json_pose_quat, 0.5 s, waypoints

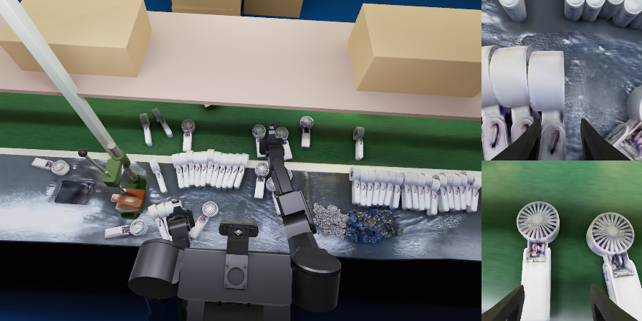R 637 -121 92, 71 7 -70, 11 -99 0, 57. L 269 239 70, 52 16 -84, 30 -95 0, 35. Camera -92 -1 1268, 47 1 -88, 5 -100 2
{"right": {"position": [0.637, -0.121, 0.092], "rotation": [0.019, -0.920, -0.051, -0.387], "gripper": 0.057}, "left": {"position": [0.269, 0.239, 0.070], "rotation": [0.041, -0.948, -0.146, -0.281], "gripper": 0.035}}

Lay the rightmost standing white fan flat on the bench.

{"right": {"position": [0.637, -0.120, 0.092], "rotation": [0.019, -0.920, -0.052, -0.387], "gripper": 0.058}, "left": {"position": [0.263, 0.239, 0.047], "rotation": [0.042, -0.950, -0.147, -0.271], "gripper": 0.036}}
